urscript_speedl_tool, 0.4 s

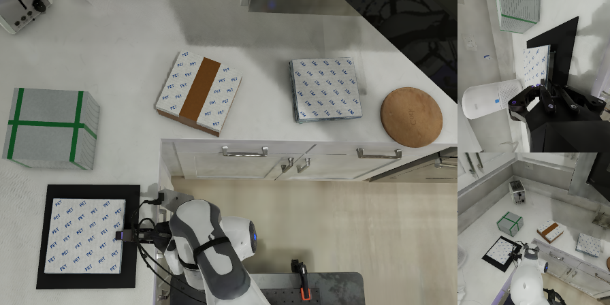R -203 952 14, -90 44 2, 44 90 -1, 11. Camera 990, 6 97 23, 100 -6 0

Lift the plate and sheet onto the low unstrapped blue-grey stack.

speedl(in_tool([0.001, -0.072, -0.035, 0.39, 0.00, 0.00]), a=5)
rq_move(255)
